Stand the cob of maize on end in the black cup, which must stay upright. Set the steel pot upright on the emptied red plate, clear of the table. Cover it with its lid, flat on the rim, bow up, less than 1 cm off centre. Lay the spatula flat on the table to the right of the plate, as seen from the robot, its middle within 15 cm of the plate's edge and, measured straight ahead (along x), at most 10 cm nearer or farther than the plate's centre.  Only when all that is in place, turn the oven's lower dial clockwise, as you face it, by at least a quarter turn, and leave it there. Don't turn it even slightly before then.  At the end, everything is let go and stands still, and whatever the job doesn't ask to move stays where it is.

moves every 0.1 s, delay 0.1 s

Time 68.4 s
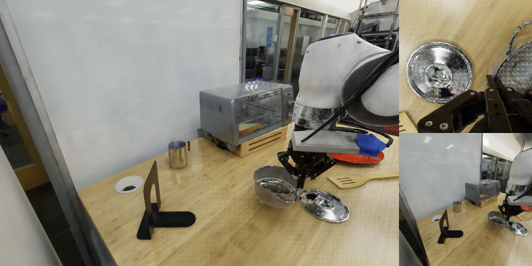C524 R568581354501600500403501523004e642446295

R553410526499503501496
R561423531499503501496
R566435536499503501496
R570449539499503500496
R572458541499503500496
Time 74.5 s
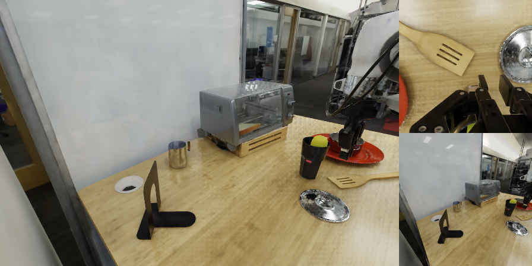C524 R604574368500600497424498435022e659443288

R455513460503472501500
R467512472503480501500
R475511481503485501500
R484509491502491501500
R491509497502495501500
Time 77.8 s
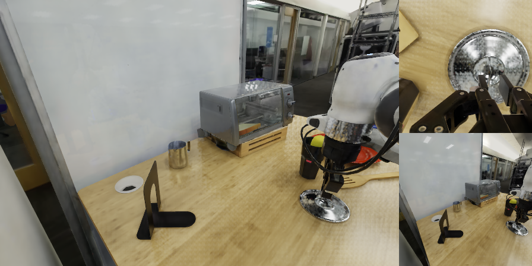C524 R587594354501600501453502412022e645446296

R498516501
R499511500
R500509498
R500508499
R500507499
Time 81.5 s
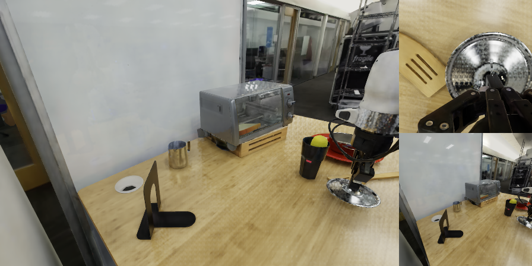C524 R609589358499600499446499416002e657443290

R551468566501508499497
R545472574500508497497
R541476578499508496497
R538481581498508496497
R537486583498508497497
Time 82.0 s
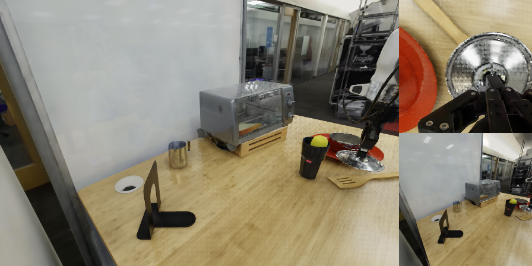C524 R627579382497600502437500422002e661444292

R537490584497508497497
R539492584497508497497
R539496579497508497497
R539499574497507497497
R535503563497506498497
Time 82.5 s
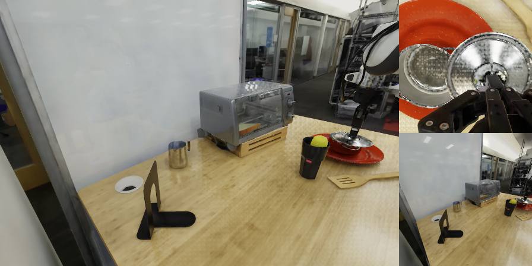C524 R640576410498600502429501429002e652448308

R532506554497504498497
R525509544497503499497
R519511536497502499497
R512510526497501500497
R506509518
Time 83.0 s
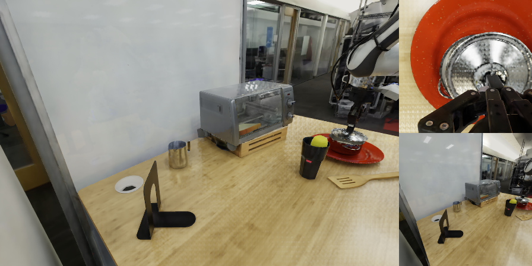C524 R651581427501600502426502432002e647455322

R502504509
R500499503
R499495500
R499492498
R499491498
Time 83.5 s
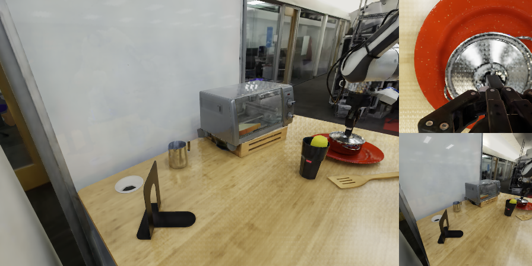C524 R652585429502600501426502432002e645458327

R499491498
R500491498
R500491498
R500491498
R499491499
R499491499
R499493499
R499496499
hold
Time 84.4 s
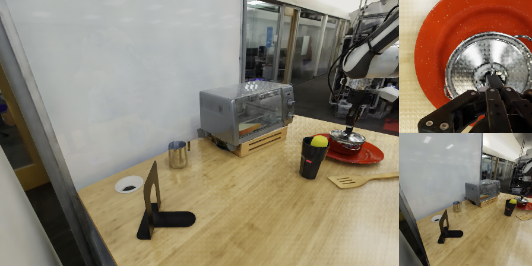C524 R652582429500600500426500433002e646458326

hold
R501502499
R502502499
R502502499
R502502499
R502502499
R502502499
R502502500
hold
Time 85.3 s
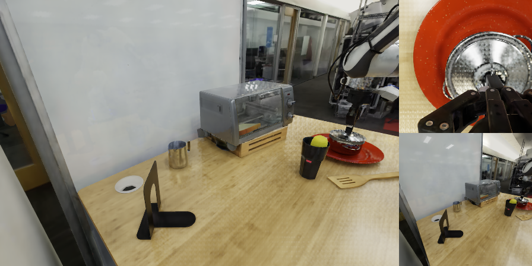C524 R652582429500600499426499432002e646458326

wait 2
R501503502
R501505504
R501506504500501499517
R500507504501501500517
R500505505501501500516
R499504506501501500507
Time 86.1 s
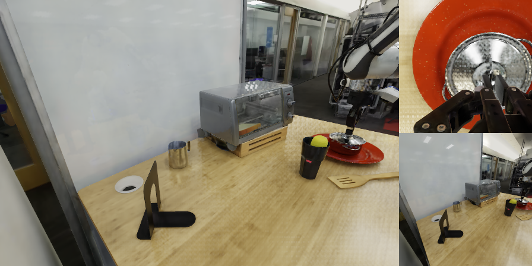C524 R652584428500600498426499432016e646458326

R499502506
R498502506
R498502506
R498502506
R498501506
R498501505
R498501504
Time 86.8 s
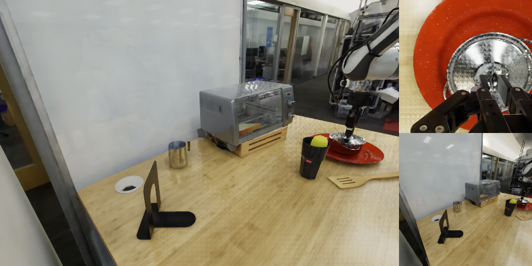C524 R653584429501600499426500433019e646458327

R498500503
R498500501
hold
hold
hold
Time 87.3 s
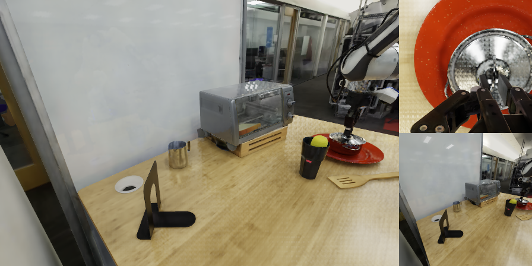C524 R652584430501600499426500433019e646459327

hold
R499492494500499500500
R499484489500498500500
R496478470500488500505
R494474450500478500505
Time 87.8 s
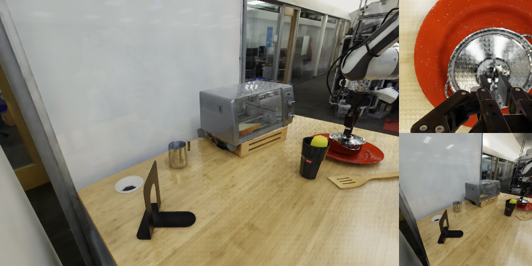C524 R652584430500600500426500433020e646458326

R493476429499466500512
R493479417500459500509
R496485413500456501515
R499490412501454501508
R497499416501455501508
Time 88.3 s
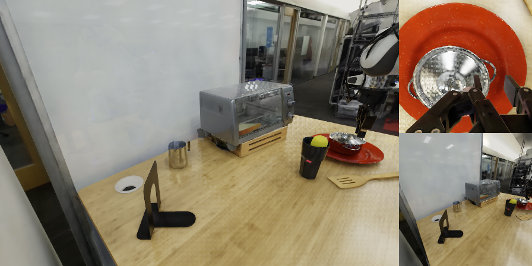C524 R650578411501600499457499410038e653449312

R494506420501457501500
R487510429501462502500
R482511437501467502500
R483509450501474501500
R486507461502480501500
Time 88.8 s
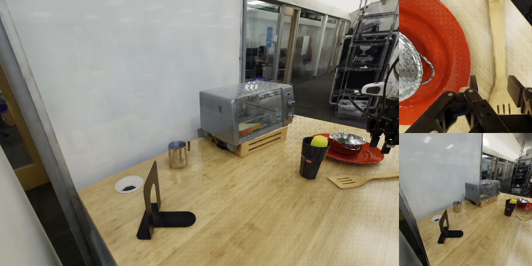C524 R648581388501600498499498400043e660444297

R491503473502486501500
R495500482501490501500
R498499487501493500500
R499498490501494500500
R499499491501495500500
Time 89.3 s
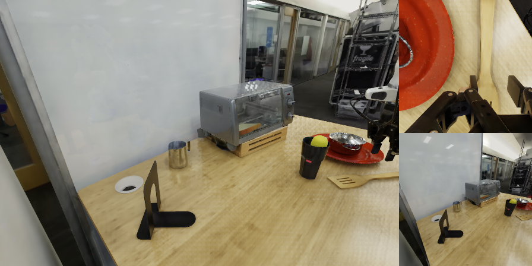C524 R645582382500600499510499400043e662443292

R499499491501495500500
R499499492501496500500
R499499494
R500499497
hold
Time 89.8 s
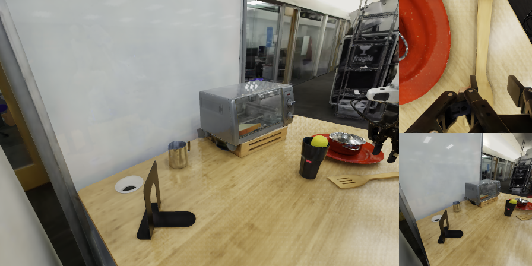C524 R644582380501600500514500401043e663443290

hold
R501501501
hold
hold
hold
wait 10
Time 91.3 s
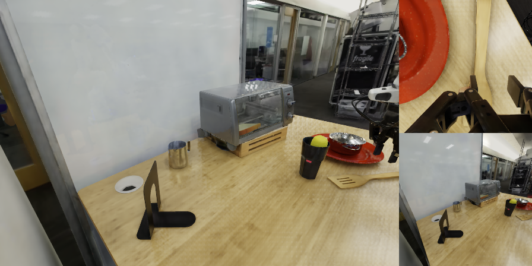C524 R645582380500600500514500401043e664443290

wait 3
R502509507
R503519513
R504532513499502500500
R503542511
R501543508
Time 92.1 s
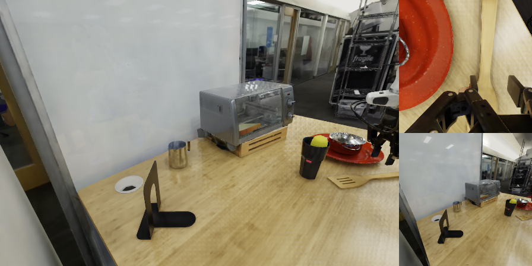C524 R645587382500600501513501401043e661444295

R501541506
R500532505
R500524504
R498515502
R497509499
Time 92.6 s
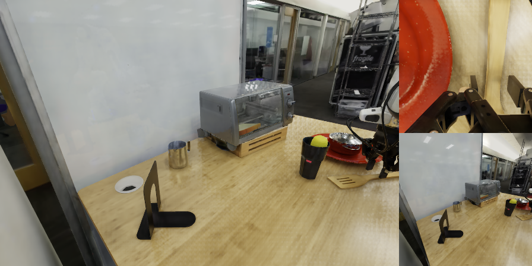C524 R647600383502600500512500401043e653447307

R497505497
R497503495
R497502496
R496501496
R496501496
R496501496
R496501496500500502460
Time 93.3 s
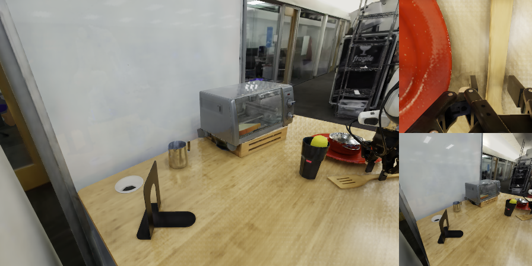C524 R647601383502600500513500401043e651448309

R497501496500500502460
R499501497500500501460
R500500498500500501468
R501499499500500500478
R501499499500500500480
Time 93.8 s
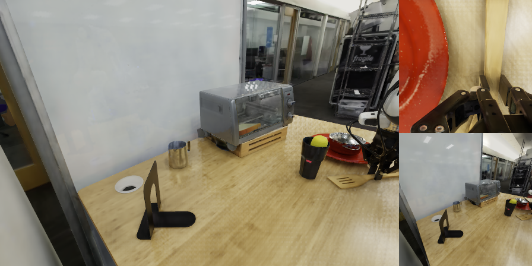C524 R646602382500600500513500401020e652448309

R501499499500500500480
R501499499500500500480
R507490498
R513480497500501500490
R529463502500507500490
R542448506500513500490
R550442522500519501490
R553441538499523501490
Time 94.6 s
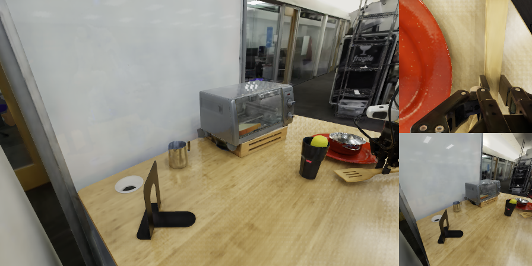C524 R653595384501600501507501400020e656446305

R550449556499526500490
R546459569498528499490
R540473578497529498490
R536484585496530498490
R534497591495531497490
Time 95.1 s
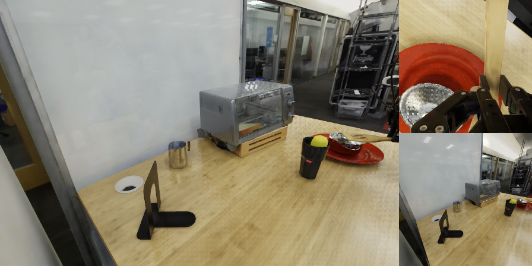C524 R670576404497600504476503403020e661446304

R533505594495531497490
R531516596494531497490
R528525596494530497490
R522536591495527497490
R517545586495525498490
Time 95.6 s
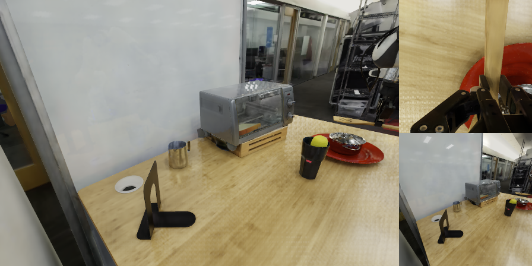C524 R681577434498600503443502418020e654459328

R511550574496521498490
R508550564496518499490
R504544550497513499490
R502536539497510499490
R500526527497506499490
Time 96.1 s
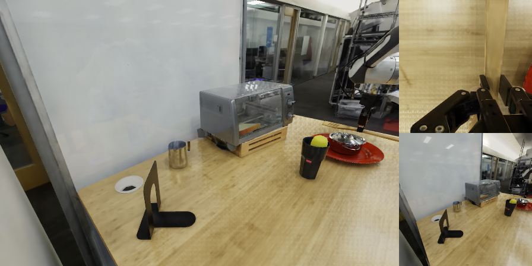C524 R686594456500600502427501432020e653480349

R498518518498504500490
R497511511498503500490
R496506505498503500490
R496503502498503500490
R495501501499503500490
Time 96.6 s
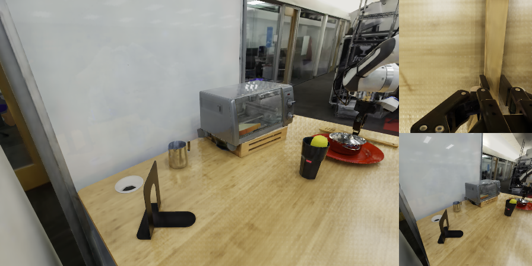C524 R687601459501600501425501433020e654488354

R496500501499503500522
R496500501499503500522
R496500501499503500522
R496500501499503500514
R496500501499503500505
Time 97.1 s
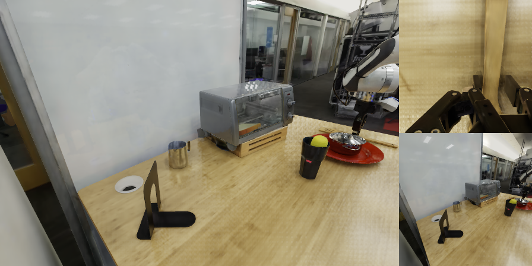C524 R686602459500600501425501434039e654488354

R497500501
R498500501
hold
hold
hold
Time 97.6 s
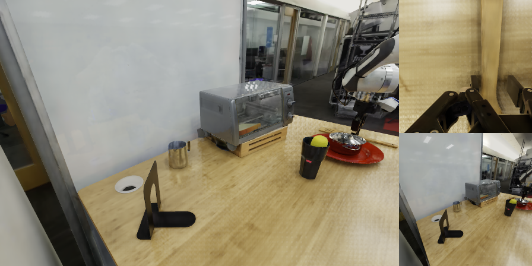C524 R685602459500600501423500436041e654488354

hold
hold
hold
R502500499
R502499499
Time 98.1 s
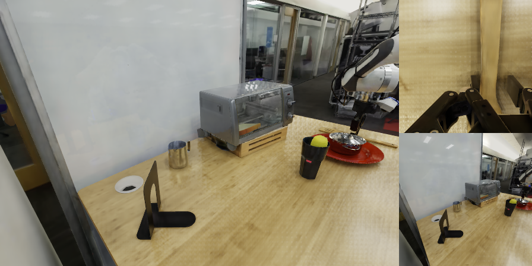C524 R685602460500600500423500436041e654489354

R502499499
R502499499
R502499499
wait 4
R500489498499500501500
R500479497500501501500
R496463493500510509500
R491449488500518516500
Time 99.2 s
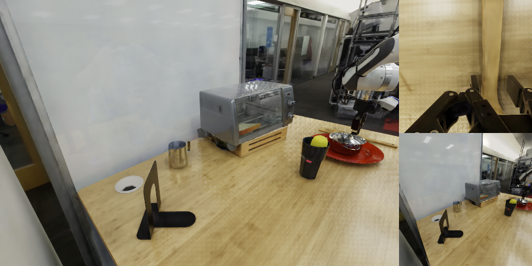C524 R686600460500600499423500436041e654488353

R477444484500526524500
R465445482501530529500
R452455482502532532500
R443465482501533533500
R438474482501534533495
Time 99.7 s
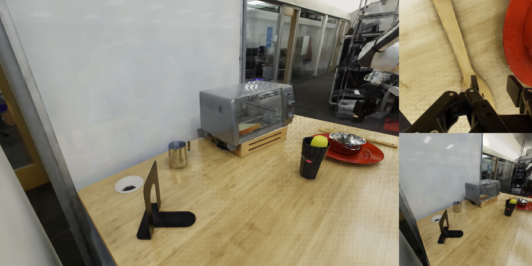C524 R679583457475597504410478464041e658478348

R438478483500534532495
R440480484501535532494
R444481486501536531500
R446482485501536530500
R448482484501536529500
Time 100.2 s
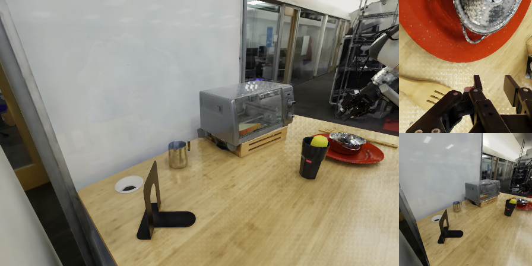C524 R657576455444580521418442501034e659469341

R448483484500536529500
R449484483500536529500
R449486481499536528500
R450487480498536527500
R452490479499533524500
